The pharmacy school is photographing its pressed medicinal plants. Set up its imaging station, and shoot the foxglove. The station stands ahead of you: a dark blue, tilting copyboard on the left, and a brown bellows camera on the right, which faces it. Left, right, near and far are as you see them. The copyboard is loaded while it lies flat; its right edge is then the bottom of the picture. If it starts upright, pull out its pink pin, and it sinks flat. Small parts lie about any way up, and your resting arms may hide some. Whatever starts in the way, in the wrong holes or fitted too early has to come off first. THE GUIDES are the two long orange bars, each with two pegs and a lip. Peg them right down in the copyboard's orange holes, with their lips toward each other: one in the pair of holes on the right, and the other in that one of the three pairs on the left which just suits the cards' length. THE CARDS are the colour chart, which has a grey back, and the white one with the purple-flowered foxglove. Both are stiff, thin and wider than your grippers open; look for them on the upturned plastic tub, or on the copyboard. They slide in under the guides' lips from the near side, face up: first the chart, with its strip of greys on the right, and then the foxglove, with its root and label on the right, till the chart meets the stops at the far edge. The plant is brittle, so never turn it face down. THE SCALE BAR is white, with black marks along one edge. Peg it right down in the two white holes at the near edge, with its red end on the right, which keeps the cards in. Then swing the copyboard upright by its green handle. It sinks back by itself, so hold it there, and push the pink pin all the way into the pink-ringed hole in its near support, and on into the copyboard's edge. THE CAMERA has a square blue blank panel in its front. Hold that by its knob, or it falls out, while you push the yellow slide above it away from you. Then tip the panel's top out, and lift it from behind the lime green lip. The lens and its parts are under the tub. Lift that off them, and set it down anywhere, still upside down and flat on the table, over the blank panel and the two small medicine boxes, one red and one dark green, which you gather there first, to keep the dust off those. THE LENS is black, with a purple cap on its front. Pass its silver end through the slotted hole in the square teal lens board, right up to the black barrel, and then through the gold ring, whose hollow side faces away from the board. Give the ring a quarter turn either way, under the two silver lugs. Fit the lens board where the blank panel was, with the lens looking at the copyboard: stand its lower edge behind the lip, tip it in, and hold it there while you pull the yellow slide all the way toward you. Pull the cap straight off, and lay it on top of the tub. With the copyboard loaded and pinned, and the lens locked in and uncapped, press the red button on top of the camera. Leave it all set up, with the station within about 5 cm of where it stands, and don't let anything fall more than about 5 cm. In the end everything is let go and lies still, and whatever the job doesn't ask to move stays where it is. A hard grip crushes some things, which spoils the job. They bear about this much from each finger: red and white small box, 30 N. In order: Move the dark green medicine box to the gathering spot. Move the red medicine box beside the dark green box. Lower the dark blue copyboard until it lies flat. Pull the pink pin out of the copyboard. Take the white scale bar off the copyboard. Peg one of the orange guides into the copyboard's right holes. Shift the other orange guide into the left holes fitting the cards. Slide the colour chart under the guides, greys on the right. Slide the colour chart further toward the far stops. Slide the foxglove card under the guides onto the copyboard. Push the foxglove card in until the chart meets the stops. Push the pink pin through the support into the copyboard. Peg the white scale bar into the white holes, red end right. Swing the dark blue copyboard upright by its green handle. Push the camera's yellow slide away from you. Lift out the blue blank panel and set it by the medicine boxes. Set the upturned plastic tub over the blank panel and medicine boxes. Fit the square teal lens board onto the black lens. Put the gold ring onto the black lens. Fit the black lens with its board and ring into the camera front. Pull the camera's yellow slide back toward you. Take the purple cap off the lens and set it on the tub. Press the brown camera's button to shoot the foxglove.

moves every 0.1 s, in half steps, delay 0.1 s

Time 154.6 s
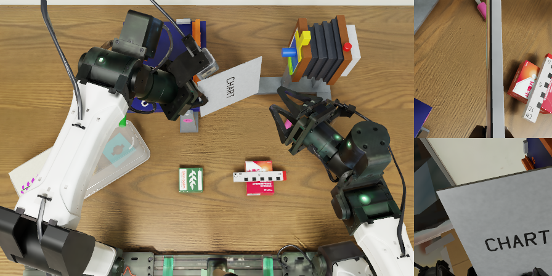C571 R536649321441513580480593469042 L502655325568572512544472415003

R543524500528544501500 L534464518458480464498
R545526499528544501500 L535462522460480463498
R546528498527544499500 L534462525460480463498
R546530498527544499500 L533462523460480463498
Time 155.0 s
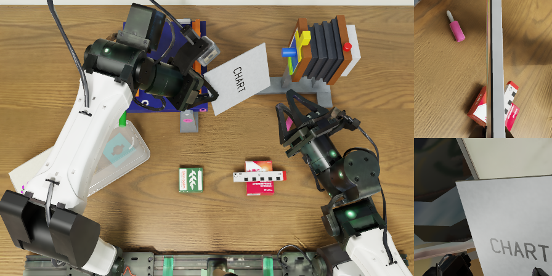C571 R540649321455495589474596493042 L507653326578563505546449427003

R546530501529544498500 L535464520458482464498
R546534501526546498500 L535466515454482465498
R535542522509536495500 L531476511454484468498
R523534535498528496500 L526488506454486473498
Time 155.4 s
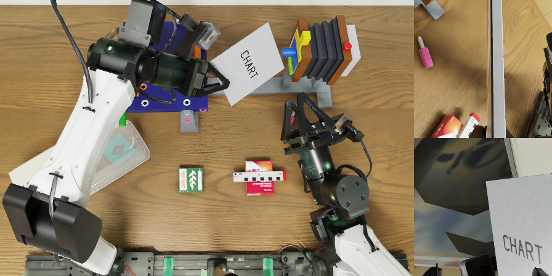C571 R544648321472474592474595519042 L513647330587549505542431440003

R514514535497518499500 L520496503456488478498
R512492523503512501500 L513496500466492484498
R510480510506508503500 L516490500467492481498
R509484500506506503500 L520486503469492480498
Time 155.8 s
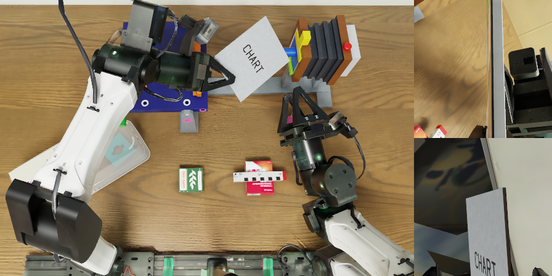C571 R545653327477478595478596517042 L515646332592540504537419455003

R511488499505506502500 L520484499466494479498
R510488497505506502500 L513484491472496486498
R510488497504506503500 L513482491475496486498
R508490498504506503500 L516480492478496484498
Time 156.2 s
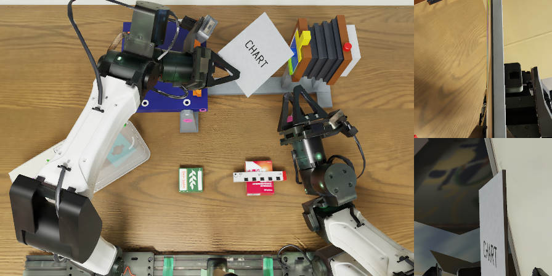C571 R545652327477477595478596518042 L518646333594533504532411467003

R508492498 L517476493477496483498
R504492498 L515474490473496483498
L510474488480498488498
L505478484485498492498
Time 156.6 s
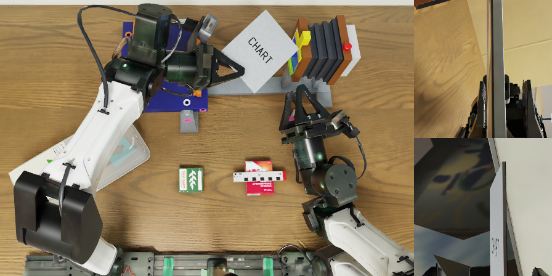C571 R546651327480476595477595520042 L520646335596526505526406476003

L501478486493500495498
L501476488
L501476488
L502478490504502495498
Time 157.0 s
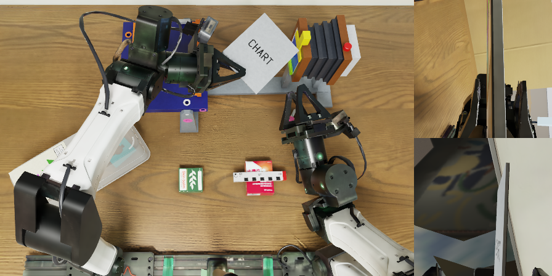C571 R546651327480476595477595520042 L520646334597525504526405483003

L502480490505502497498
L501488493
hold
hold
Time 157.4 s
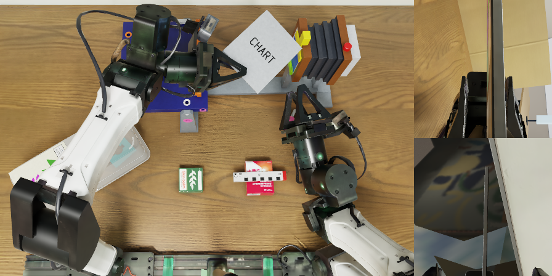C571 R546651327481475595477595520042 L521643333597523504524405481003

hold
R493492524
R488486545
R483486557499498498500
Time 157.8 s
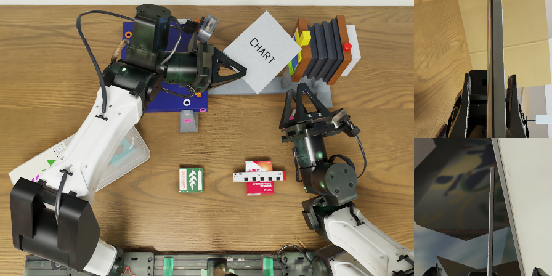C571 R545649329481474595477595521042 L521643333597524504524405481003

R486496550
R490500541
R492502536
R494504531
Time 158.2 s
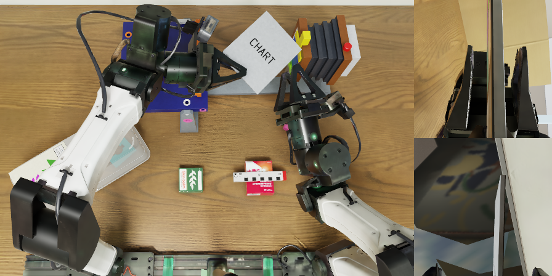C571 R543646336481474594477595522042 L521643333597524504524405481003

R496504527
R497508524
R497510524
R497512524
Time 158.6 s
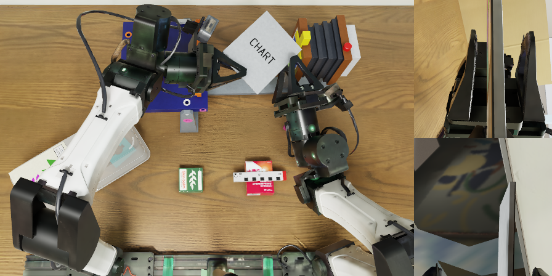C571 R542645339481473594477595523042 L521643333597524504524405481003

R497512524
R498514517
R499516514496498497500
R499520512494498497500
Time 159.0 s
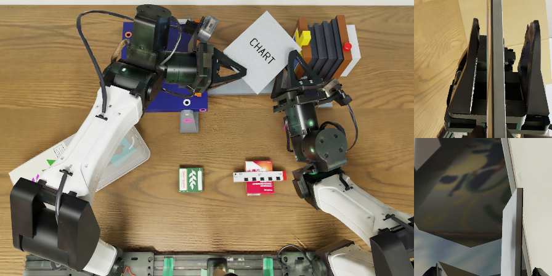C571 R542644341481472594477594523042 L521643333597524504524405481003

R500518509494498497500
R500514509
R500514509
R499510507
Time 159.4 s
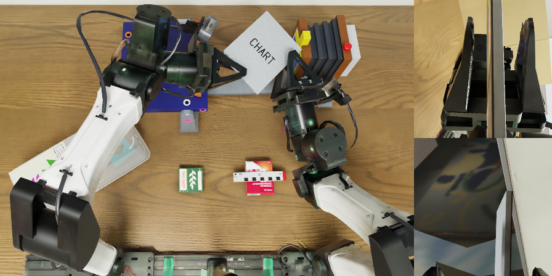C571 R542645342480473594477595522042 L521643333597524504524405481003

R500510504
R499508503
R501504502
hold
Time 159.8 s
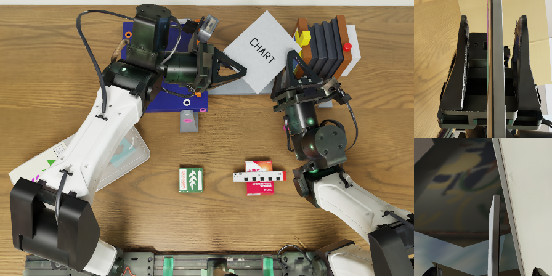C571 R542646342479475595478595521042 L521643333597524504524405481003

hold
hold
R500500500501500502460
R500500500501500502460
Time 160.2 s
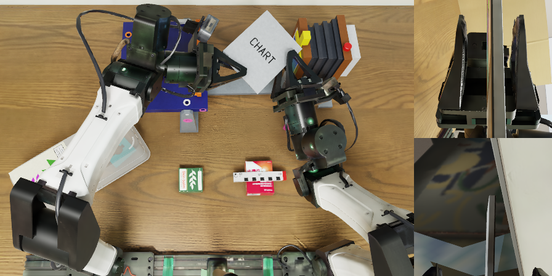C571 R542646343479475595478595520031 L521642333597524504524405481003

R500500500501500502481
hold
hold
hold
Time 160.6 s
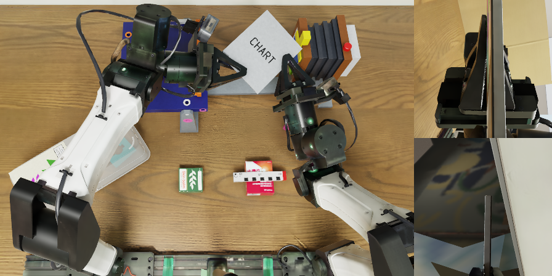C571 R542646343479475595477595520003 L521642333597524504524405480003

hold
hold
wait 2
L500502500498500501540
L500502500498500501540
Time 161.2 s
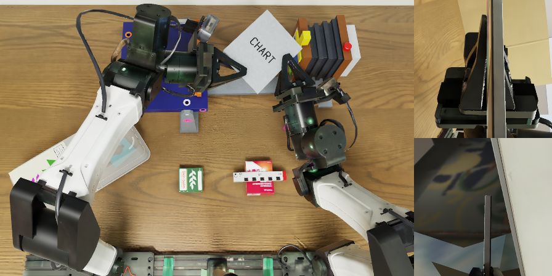C571 R542646343479475594477595521003 L521642333597524504524405480010

L501502502500500500528
L501502502500500500506
hold
hold
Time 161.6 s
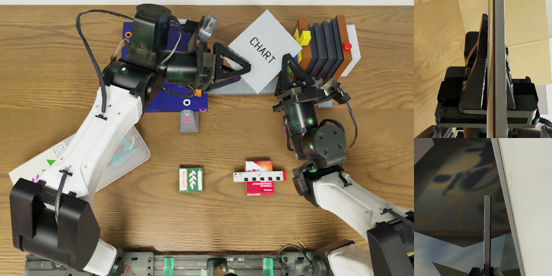C571 R542646343479475594477595521003 L521642333597524504524405481045

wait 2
L476498502
L456494503
L448488500
L454480504507500496500
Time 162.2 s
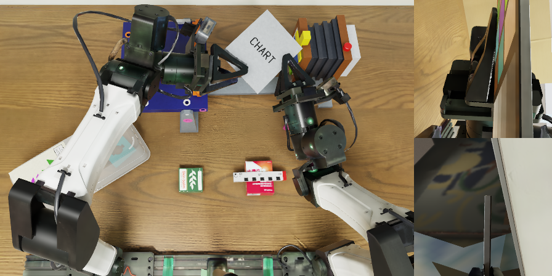C571 R542646343479475594477595521003 L518644332597526503526405485046

L461478498511502494500
L465478494509504495500
L462476493507502496500
L467472493509502495500
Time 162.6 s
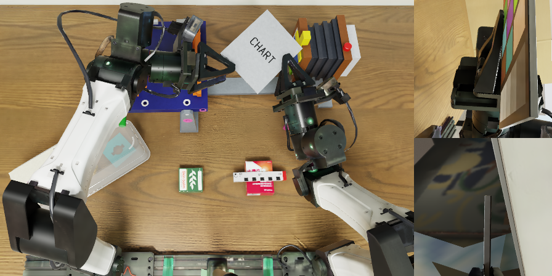C571 R542646343479475594477595521003 L513643333597526504526405485046

L469474494509502495500
L471474493509502495500
L471474493511502494500
L471476493509502495500
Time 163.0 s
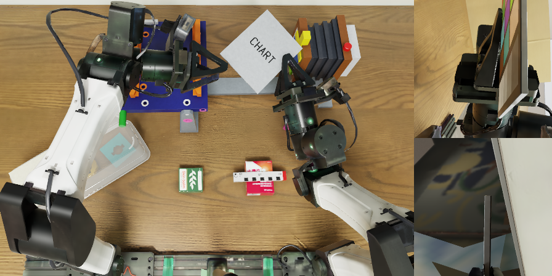C571 R542646343479475594477595521003 L509642333597526504526405485046

L476478493509502495500
L483476493509502495500
L487480493507502496500
L487480493507502496500
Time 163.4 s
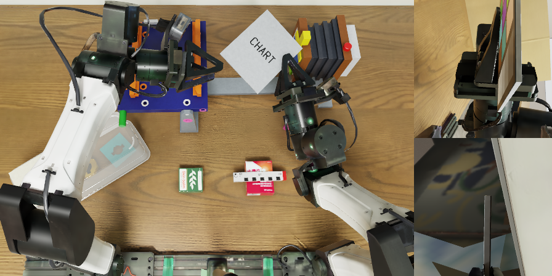C571 R542646343479475594477595521003 L508642333597525504526405483046

L488482495507502496500
L488484495504502495500
L490486494
L494488494
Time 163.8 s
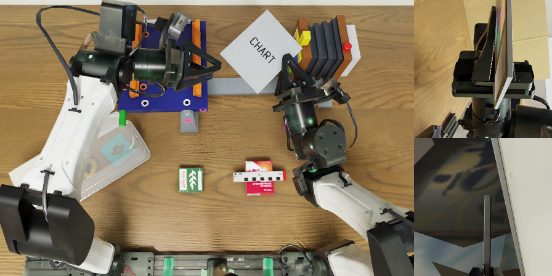C571 R542646343479475594477595521003 L507641333597524503525405482046

L497490495
L498490496
L499494498
hold
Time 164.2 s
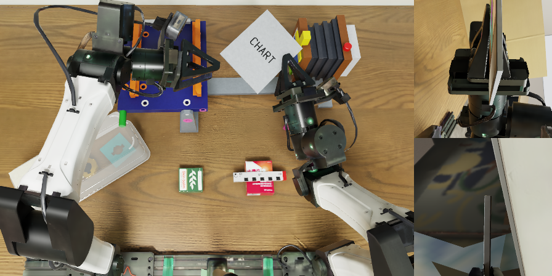C571 R542646343479475594477595521003 L506640333597523503523405481046

hold
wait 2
R492500506502502483498 L486506499512504510495
R485500510505504468498 L469512496522510520495
R480500518508506455498 L460518506543516525500
